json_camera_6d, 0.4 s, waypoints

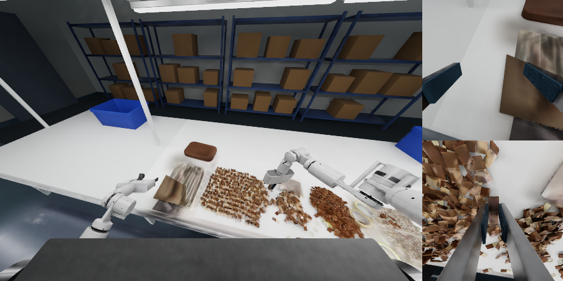R 413 327 818, 0 76 64, 99 -7 8, 14. L -416 261 791, -2 8 100, 100 2 2, 94. Base. Camera 830, 0 -78 -63
{"right": {"position": [0.413, 0.327, 0.818], "rotation": [-0.104, -0.640, 0.761, 0.995, -0.070, 0.076], "gripper": 0.014}, "left": {"position": [-0.416, 0.261, 0.791], "rotation": [0.018, -0.997, 0.076, 1.000, 0.020, 0.019], "gripper": 0.094}, "base": [0.000, 0.000, 0.000]}

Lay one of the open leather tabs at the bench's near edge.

{"right": {"position": [0.376, 0.397, 0.735], "rotation": [0.074, -0.637, 0.767, 0.997, 0.052, -0.052], "gripper": 0.009}, "left": {"position": [-0.416, 0.261, 0.791], "rotation": [0.018, -0.997, 0.076, 1.000, 0.020, 0.020], "gripper": 0.094}, "base": [0.000, 0.000, 0.000]}
